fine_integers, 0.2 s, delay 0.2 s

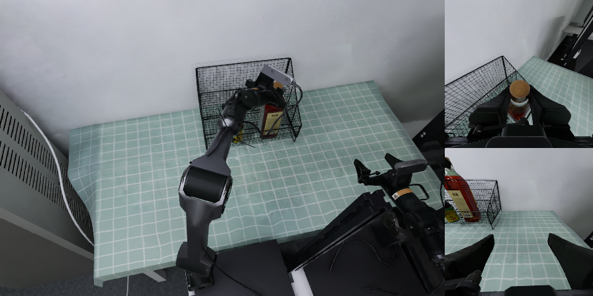R 182 -298 164, 96 -1 -27, -1 -100 1, 100. L 427 -35 292, 53 -71 -46, -80 -60 0, 31. Camera -142 257 940, 51 -11 -85, -20 -98 0
18226,-29772,16413,24937,-41,18902,9980,42670,-3481,29226,20960,-10495,12803,3059

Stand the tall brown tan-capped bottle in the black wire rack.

18227,-29778,16413,24929,-33,18901,9980,42202,-3632,28161,20703,-10716,12847,0
